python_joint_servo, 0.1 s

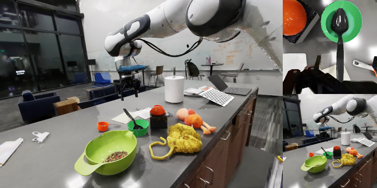R joints -4 37 7 -68 -2 93 9, 678 14 174, -21 2 -98, 13 99 -1, 88. Camera 106 410 382, 74 -62 -26, -66 -75 -6
arm.servo_j([-0.073, 0.637, 0.124, -1.192, -0.036, 1.631, 0.163])
arm.gripper.move(0.088)

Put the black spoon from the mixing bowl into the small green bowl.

arm.servo_j([-0.076, 0.658, 0.126, -1.165, -0.019, 1.604, 0.165])
